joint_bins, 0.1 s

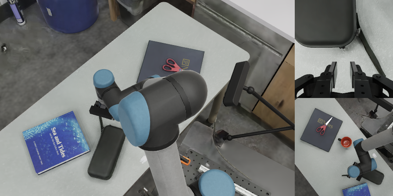R joints -208 -64 119 -144 -90 -132, 515 -119 75, -1 1 -100, 97 24 0, 20. Camera 51 342 1304, 26 -43 -86, -85 -52 0

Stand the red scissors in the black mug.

127 127 127 130 126 132 97
